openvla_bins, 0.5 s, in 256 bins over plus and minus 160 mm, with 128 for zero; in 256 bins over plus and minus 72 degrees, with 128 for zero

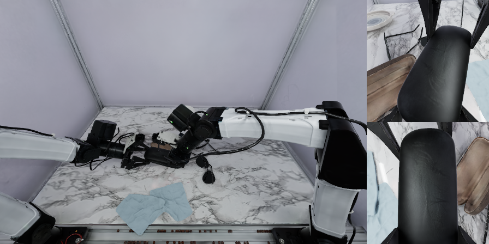R -40 136 539, -48 58 66, 27 -62 74, 60. L -147 137 569, 88 26 39, 12 68 -72, 61. Camera 571, 1 -77 -64

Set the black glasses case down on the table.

129 123 125 104 123 133 145 129 129 129 136 130 127 136
